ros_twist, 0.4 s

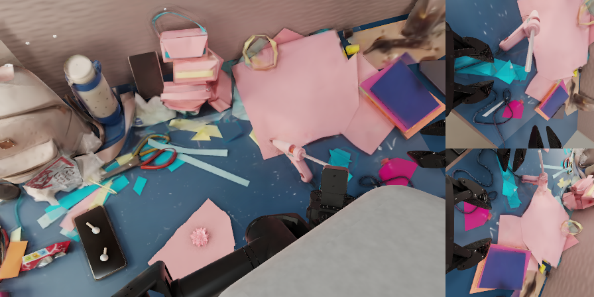R 310 -468 106, 48 32 -82, 56 -83 0, 65. L 265 -259 36, 43 -50 -75, -51 -82 25, 41. Camera 151 58 873, 34 -11 -93, -31 -95 0

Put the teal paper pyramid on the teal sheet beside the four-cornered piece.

right_twist: {linear: {x: 0.000, y: 0.000, z: 0.000}, angular: {x: 0.00, y: 0.00, z: 0.00}}
right_gripper: {position: 0.066}
left_twist: {linear: {x: -0.008, y: 0.016, z: 0.052}, angular: {x: -0.01, y: 0.02, z: 0.01}}
left_gripper: {position: 0.055}
